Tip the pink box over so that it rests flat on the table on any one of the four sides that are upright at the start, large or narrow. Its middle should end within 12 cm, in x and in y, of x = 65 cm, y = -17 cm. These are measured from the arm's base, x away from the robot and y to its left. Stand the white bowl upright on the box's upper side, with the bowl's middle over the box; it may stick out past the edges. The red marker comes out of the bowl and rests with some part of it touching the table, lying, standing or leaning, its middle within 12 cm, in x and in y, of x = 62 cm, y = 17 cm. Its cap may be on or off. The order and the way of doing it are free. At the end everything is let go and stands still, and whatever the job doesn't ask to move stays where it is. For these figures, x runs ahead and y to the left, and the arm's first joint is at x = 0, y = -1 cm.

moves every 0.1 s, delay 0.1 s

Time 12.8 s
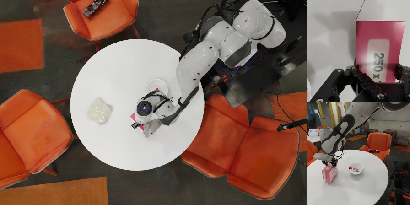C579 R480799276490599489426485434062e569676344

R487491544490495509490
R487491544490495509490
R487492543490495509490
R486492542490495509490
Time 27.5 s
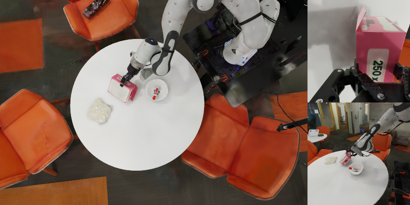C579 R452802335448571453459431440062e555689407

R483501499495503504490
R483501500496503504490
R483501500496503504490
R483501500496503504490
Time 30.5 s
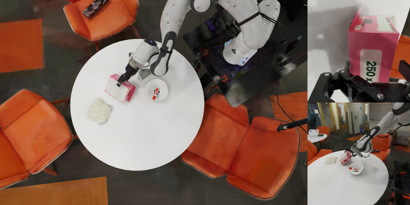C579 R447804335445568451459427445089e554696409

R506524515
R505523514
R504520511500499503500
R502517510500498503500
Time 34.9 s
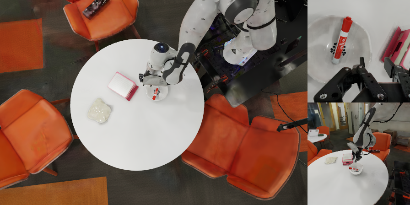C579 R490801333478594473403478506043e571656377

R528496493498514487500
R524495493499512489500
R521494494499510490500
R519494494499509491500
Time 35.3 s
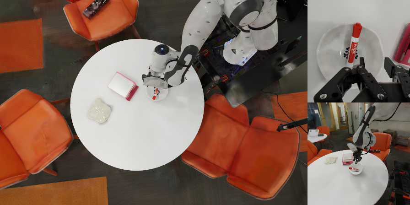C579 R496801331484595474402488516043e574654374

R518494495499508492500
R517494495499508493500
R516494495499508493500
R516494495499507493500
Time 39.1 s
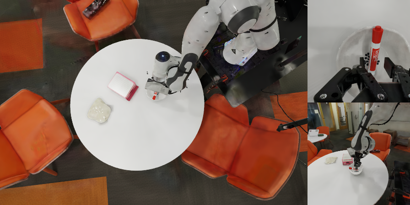C579 R505811326493596474405501530043e571658369

R492518490
R492508493499499502460
R494502494499499502460
R495500496500500502461
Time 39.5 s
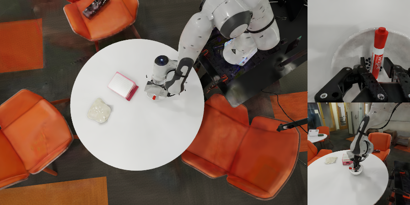C579 R504817324493596474405502530035e567664367

R496499497500500502470
R497500497500500502480
R498500497500500501484
R499500498500500501484
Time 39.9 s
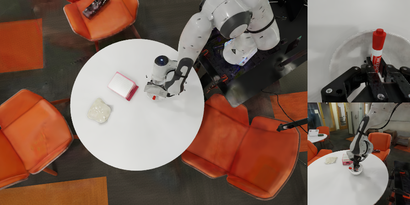C579 R503817323492596474405501530017e567664367

R499500498500500500484
hold
hold
hold
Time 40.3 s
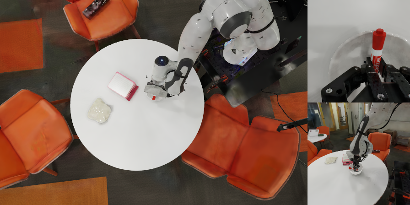C579 R503817323492596474405500530017e567664367

hold
R500491502
R500480502
R500463502
R502448502
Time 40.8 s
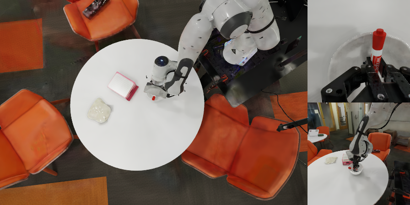C579 R502817322491596473405500530017e567664367

R505444503
R510445504
R514461507
R516476508501501497490
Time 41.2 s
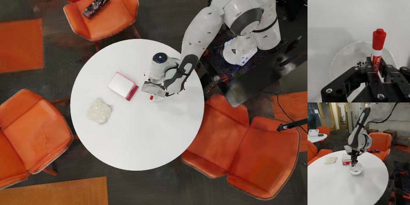C579 R499804321490596472404498529017e573657366

R516488509502501497490
R514495509502502497490
R513496509502502497490
R511495508501502497490
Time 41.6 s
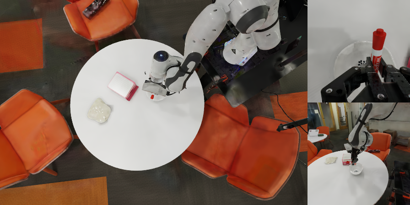C579 R500800321490596473404499529017e577653367

R509494506
R506494505
R504495503
R502498502
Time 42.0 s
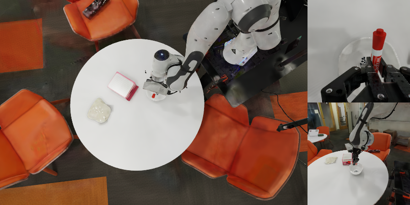C579 R503799323492596473405500530017e578652367

hold
R499502500
R498502500
R498502499
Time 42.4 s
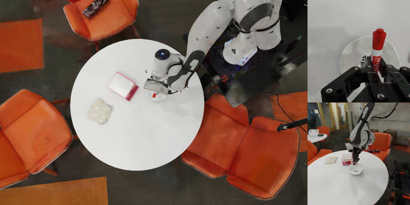C579 R503798323492596474405501530017e579651367

R498502499
R498502499
R498502499
R498502499
R498502499
R498502499
R498502499
R498502499
R498501498
R497500498
R498500498
R499500499
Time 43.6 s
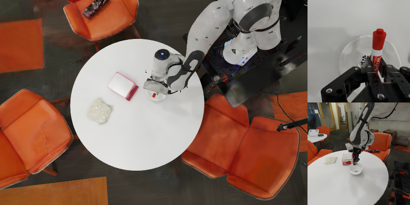C579 R503798323492596474405501531017e579651367

hold
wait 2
R503500489505499499490
R507500479509499498490
R513500466514500496490
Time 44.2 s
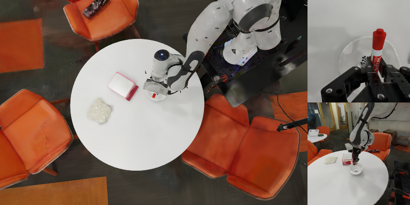C579 R503798322493597475404501530017e579652366

R516501456517501496490
R514501459516501496490
R513503460515502496490
R510505464515502496490
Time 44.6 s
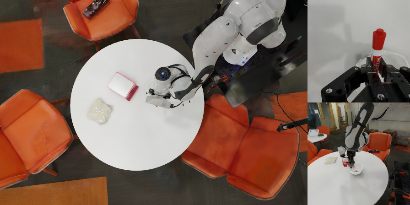C579 R509799310498599490404501528017e584653354

R508507466516502497490
R508510463515502497490
R509512460514501497490
R509514459514501498490
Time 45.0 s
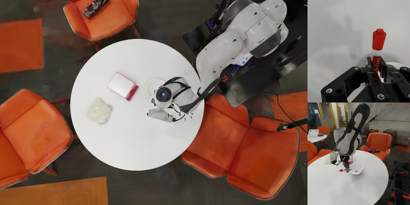C579 R514800298503600503404502529017e586657344

R508517459512501498490
R507519459511501499490
R506520460510501499490
R506521461510501500490
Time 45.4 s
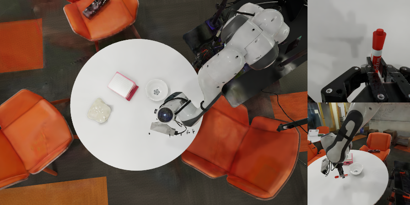C579 R518805286507599514404502529017e587665334

R506522460509501500490e508543463
R506521460508500500490e510544464
R506522461507500500490
R506521464505501500490
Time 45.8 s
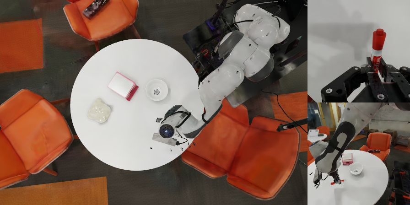C579 R522812276508597522404501529017e587675326

R505519470504501500490
R503516476503501500490
R502512481e510528482
R501510485e512524484
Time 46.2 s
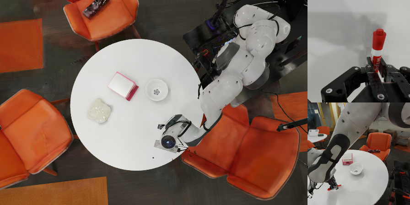C579 R523817269508596526404500529017e588684320

R501508488
R502507489
R502507491
R501507493
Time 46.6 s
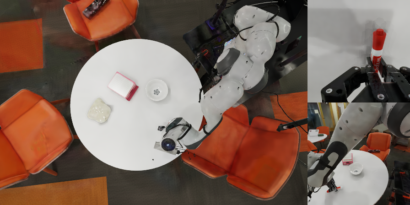C579 R524821267508596527405499531017e590690317

R501506493e509515490
R501504493e511513490
R502501493
R503499493
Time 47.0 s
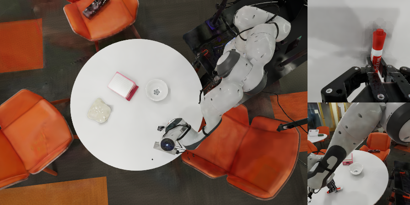C579 R523824266508596527405499531017e591692316

R503499493
R503499494
R502499495
R502499496
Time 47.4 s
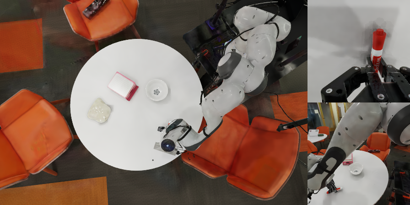C579 R523824266508596527405499531017e592693315

R501499497
R501499498
hold
hold
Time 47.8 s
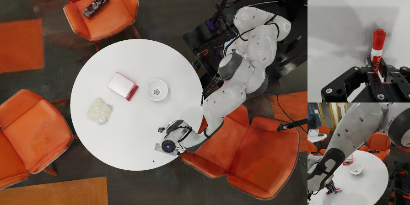C579 R524824264508596527404500529017e593694314

hold
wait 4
R500499500501501499526
R500499500501501499526
R499500500500501500526
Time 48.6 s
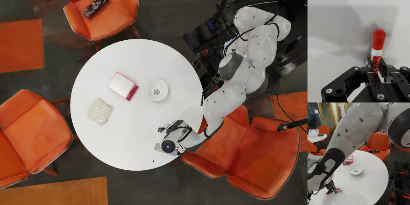C579 R524823265508596527404500529022e593694314

R498501500500501500517
R499502501500501500508
hold
hold
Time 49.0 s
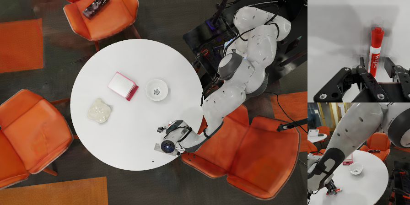C579 R524823265509596528404500530043e593694314

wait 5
R501486500499500502500
R501472502499499503500
R501454513498498507500
R503440526497497511500
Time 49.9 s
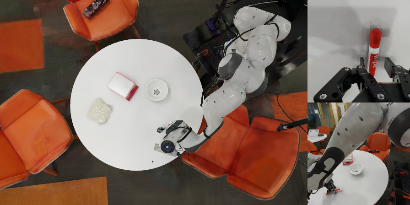C579 R523823264508596527405500530043e593694314

R507447543497496513500e545424513
R513459555497495513500e547428515
R518473563498494512500
R519483566497494512500
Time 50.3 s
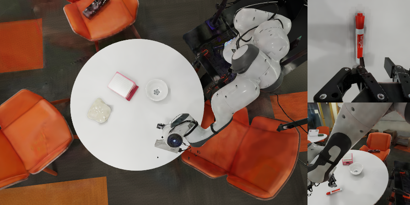C579 R520808271495597524405488529043e601678316

R518487566497493512500
R517487566497493511500
R517485564497492511500
R517484562497492511500e529464520
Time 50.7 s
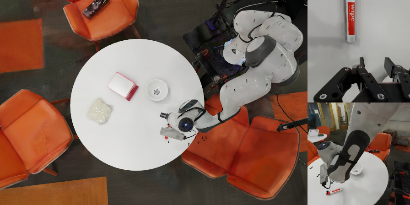C579 R521807286481596521407476527043e610668319

R517483560496492511500e528468519
R518484559496492511500
R519486556496493510500
R518487551497494509500
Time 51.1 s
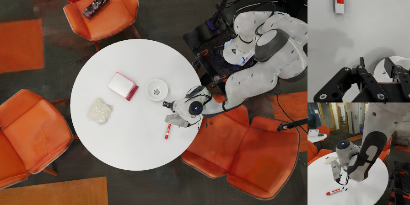C579 R522805302468593517409465523043e616663321

R516487542497494507500
R515487534497494505500
R514487528497495504500
R513488523497495503500
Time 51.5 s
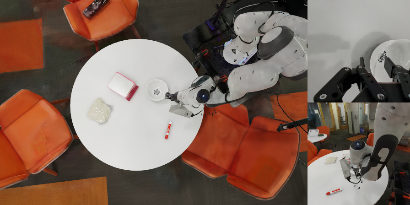C579 R523804313461591515412458522043e618661322

R512488519498495503500
R512489516498495503500
R511489515498496502500
R511489515498496502500
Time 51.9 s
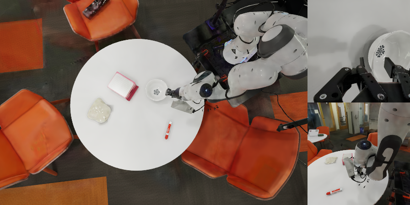C579 R524803318457589513413455521043e618660323

R511489514498496502500
R510489513498496502500
R510490510499496501500
R510490508499496500500
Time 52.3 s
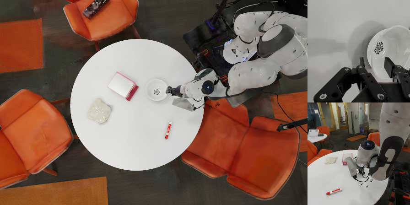C579 R525803321454588512414453521043e618660323

R509491505499496500500
R509490504499496500500
R509491504499496500500
R509491505499496499500
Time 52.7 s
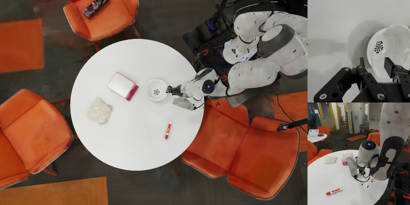C579 R525803321454588512415452521043e618660323

R509492504499497499500
R507493503
R504495500
R502498499
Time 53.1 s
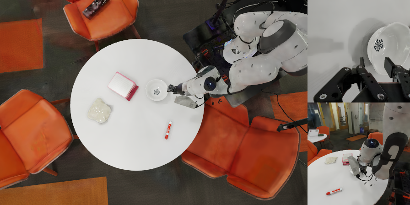C579 R527801323454588510414453519043e618657326

hold
R498502500
R497502501
R497502501
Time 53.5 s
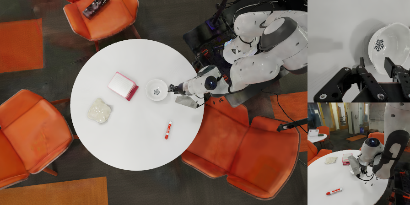C579 R528800322455589509413454519043e618656327

R497502501
R497502501
R497502501
R497502501
R497502500
R497501499
R498500498
R498500498
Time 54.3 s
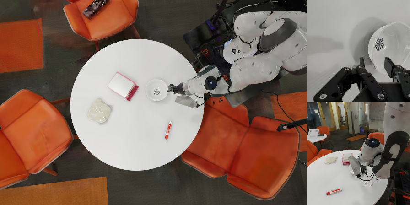C579 R527800323454588510413453518043e618657326

R499500498
hold
hold
hold
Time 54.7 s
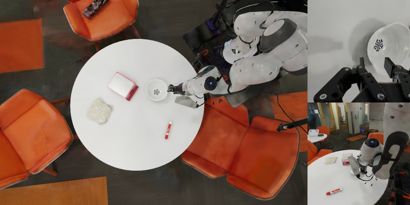C579 R527800323454588510414453518043e617657326

hold
R496510502
R492520503
R488528504
R485533504
R484534503
R485533501
